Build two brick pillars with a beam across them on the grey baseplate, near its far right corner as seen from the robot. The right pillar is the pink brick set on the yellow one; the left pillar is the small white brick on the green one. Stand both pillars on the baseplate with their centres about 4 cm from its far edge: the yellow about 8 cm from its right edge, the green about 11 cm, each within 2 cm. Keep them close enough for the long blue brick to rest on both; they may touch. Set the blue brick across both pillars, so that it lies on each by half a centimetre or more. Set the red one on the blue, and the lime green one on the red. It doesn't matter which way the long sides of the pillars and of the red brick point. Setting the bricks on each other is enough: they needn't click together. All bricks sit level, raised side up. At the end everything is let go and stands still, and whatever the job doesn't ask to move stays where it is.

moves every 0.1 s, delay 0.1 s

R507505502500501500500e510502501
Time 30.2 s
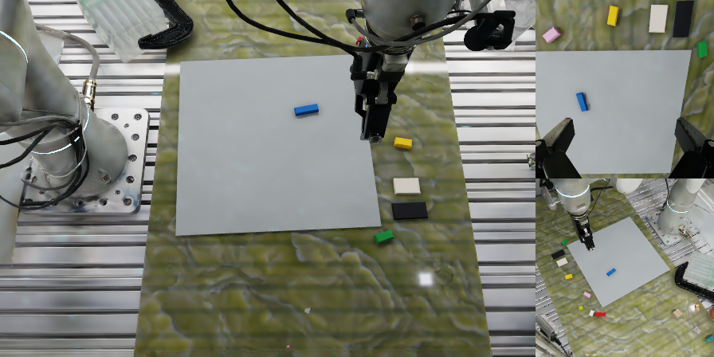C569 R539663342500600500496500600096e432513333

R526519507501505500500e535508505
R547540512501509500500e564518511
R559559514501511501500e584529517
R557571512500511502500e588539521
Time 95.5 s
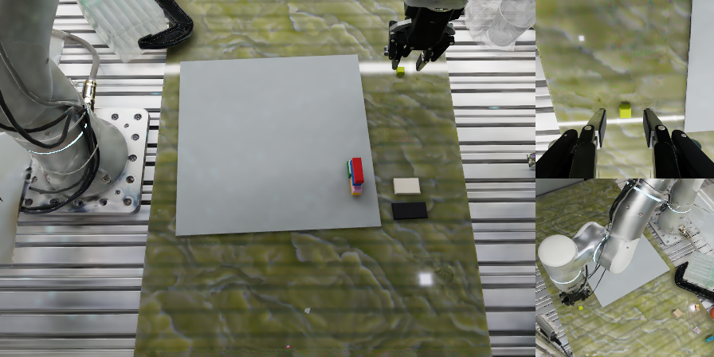C569 R571695386501600499600499494038e473535363

R501501501
hold
hold
hold
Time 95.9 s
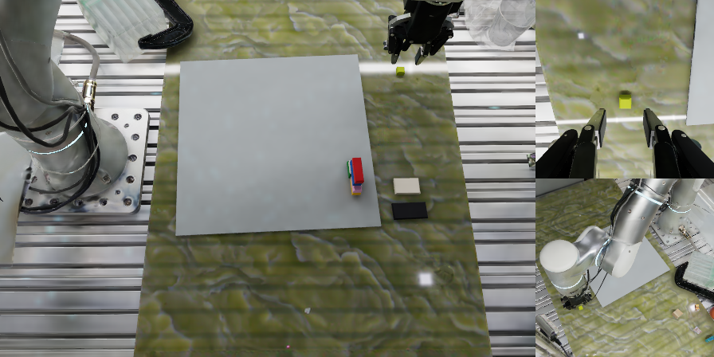C569 R571696391501600500600499496038e474536365

R500507500
R500513500
R498517500
R498513500
R498511499
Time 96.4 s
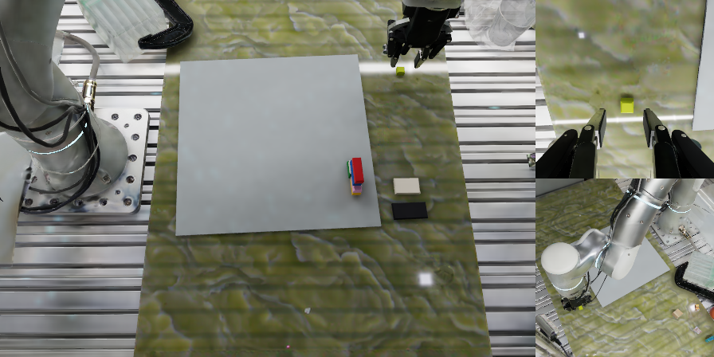C569 R571700391501600500600499496038e475538366

R499511500
R498508500
R498507500500500501494
R499506500500500501494
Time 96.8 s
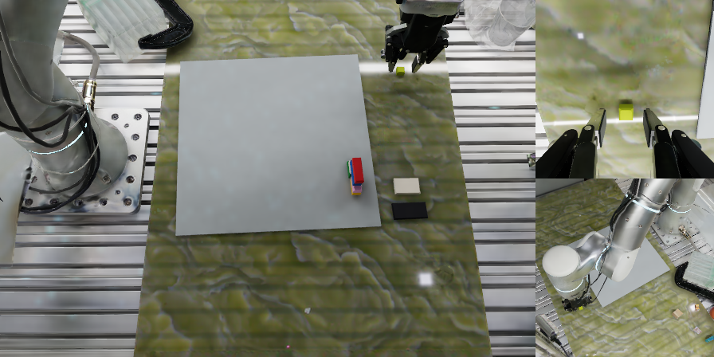C569 R571703391500600500600499496038e477539367

R499505500500500500488
R499504500500500500494
R499502500500500500489
R498502500500500500495
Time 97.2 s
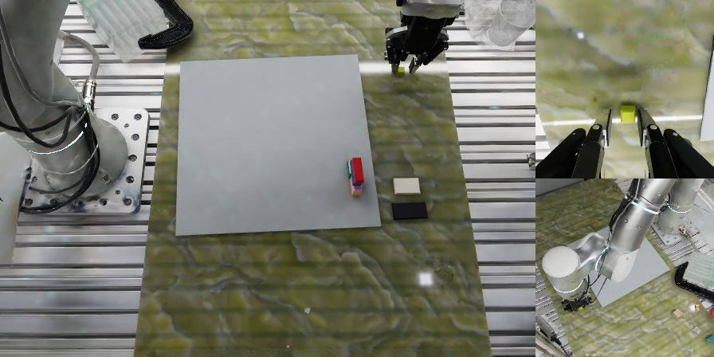C569 R572704391501600500600499496026e477540367

R498502500500500500474
R498502500500500501479
R499501501500500501480
R499500501500500500486
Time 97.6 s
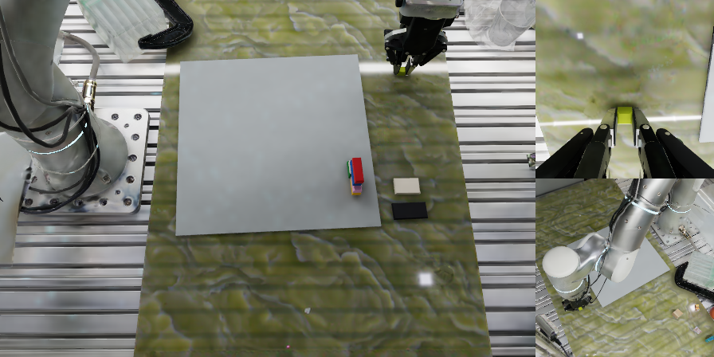C569 R571704390500600500600500496015e477540367

R499498500500500500486
R499495500500500500486
R499491500
R501487500
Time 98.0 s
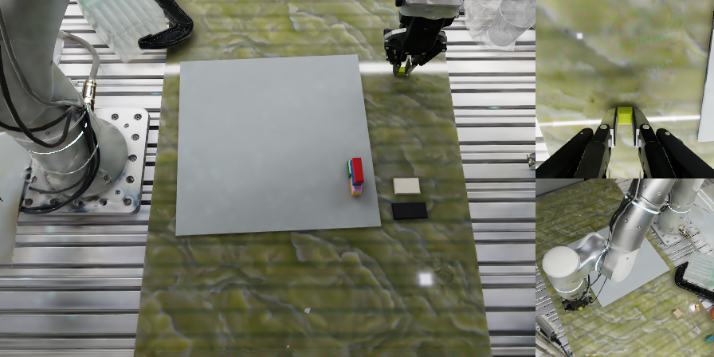C569 R571704390500600500600500495015e477540367

R502485501500497500490
R502485501500495500490
R503485502501494499490
R504484501501494499490
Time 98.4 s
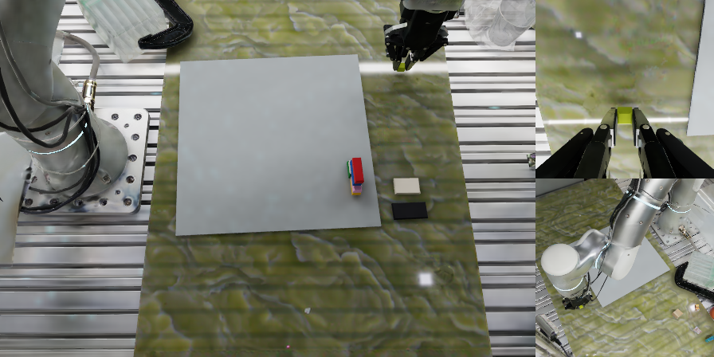C569 R570700390499600499600501501015e475538366

R502489500500497500490
R502494500
R502497501
R502498501
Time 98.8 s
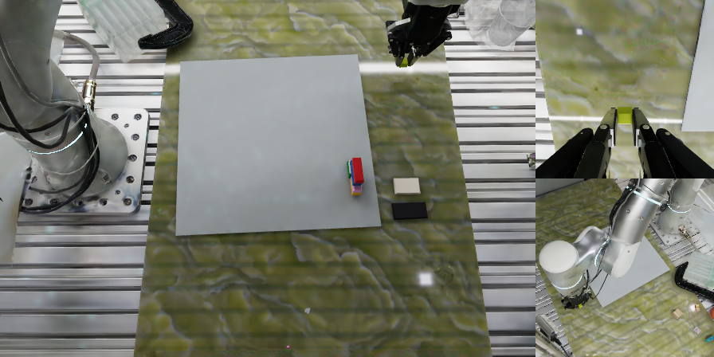C569 R570697390499600499600501505015e474536364

R502498501
R502498501
R502498501
hold
hold
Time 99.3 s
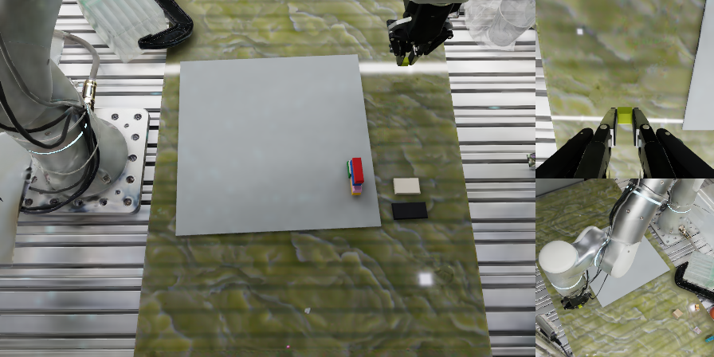C569 R571696391500600500600500505015e474535363

hold
R497497484e496494492
R487489446e486482475
R470481400e471468456
R450478368e456461444
R460487408500504500490e468474463
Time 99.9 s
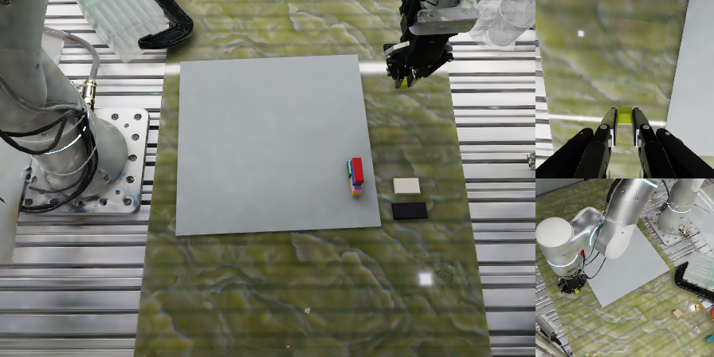C569 R565691368501600500600499509015e468529354

R449491417500504501490e463477467
R441492425e459478469
R446493433500503501490e462482474
R470497466500503501490e480491488
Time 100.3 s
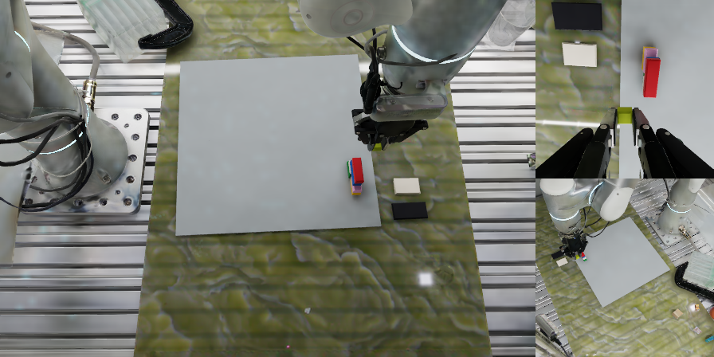C569 R550687339501600500600499508015e456520341

R489500492
R498500500
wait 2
R499505501
R499510501
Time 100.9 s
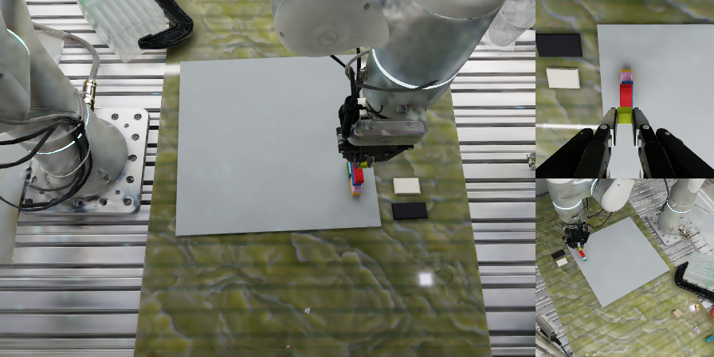C569 R543686330500600500600500505015e451518338

R498513501
R497513501
R498510500
R498507500
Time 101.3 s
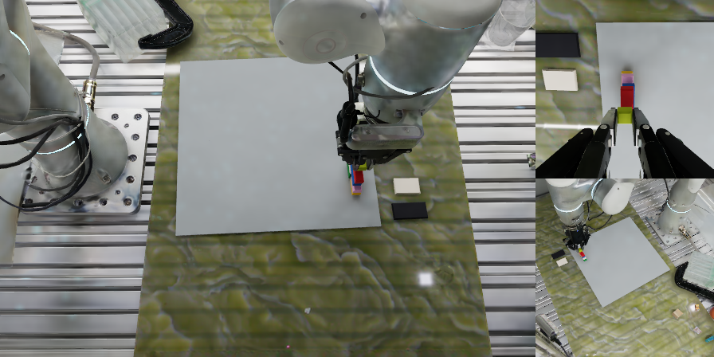C569 R543690330500600500600500505015e453519339

R498505500
R499504500
R499503500500500500514
R499502500500500500512
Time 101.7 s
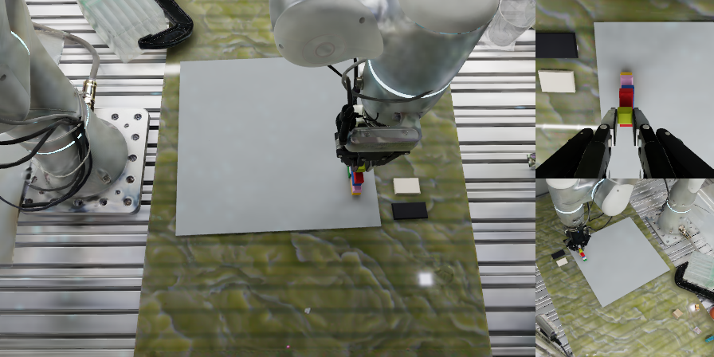C569 R543691330500600500600500505015e455520339

R499502500500500500512
hold
hold
hold
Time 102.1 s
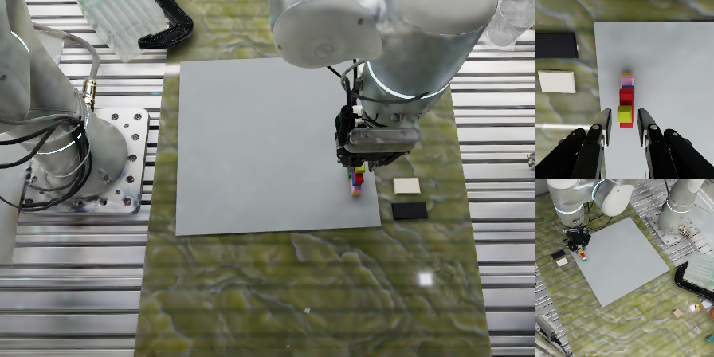C569 R543692330500600500600500505027e455520339

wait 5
R500497500500500500540
R500494500500500500540
R500490500500500500540
R502487500500500500540
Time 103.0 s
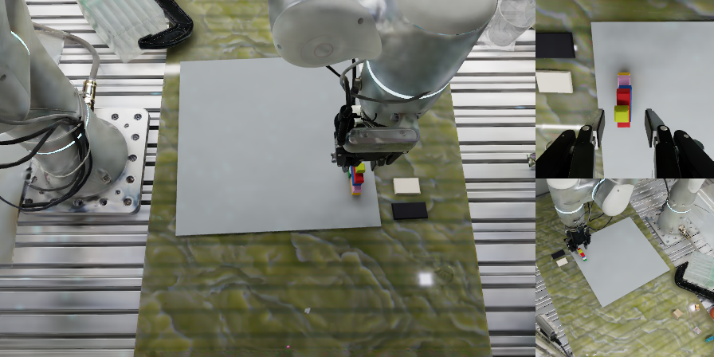C569 R542691330500600500600500505048e454520339

R503485500500500499536
R505484500500500499522
R504484500500500499509
R505484500
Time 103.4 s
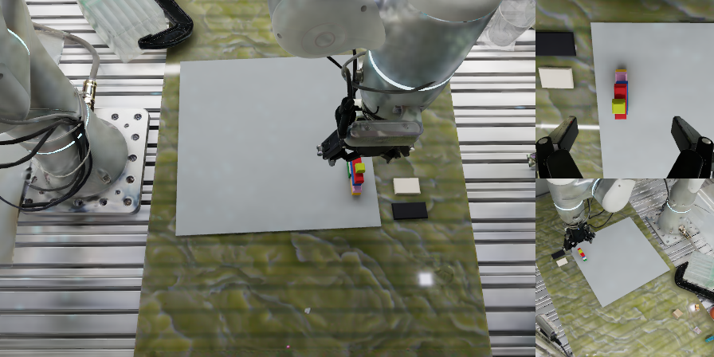C569 R541687330499600500600501505091e451518338

R504489500
R504494500
R503497500
R502498500
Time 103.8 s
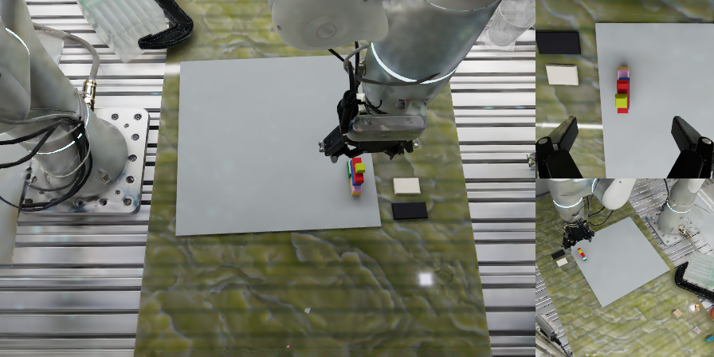C569 R542684330500600500600500505091e448517338

R502498499
R502498499
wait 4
R497488514e488496500
R488460543e460487498
